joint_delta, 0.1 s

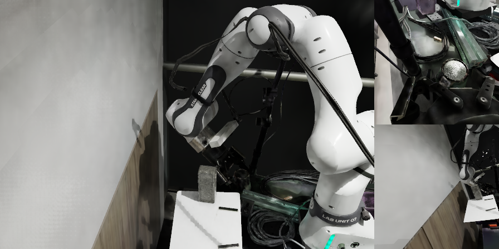R joints -54 41 16 -119 -20 102 5, 229 -221 36, -74 35 -58, 43 90 0, 88. Camera 311 770 976, 9 -80 -59, -99 -11 0

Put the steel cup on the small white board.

R499496501495501500499500
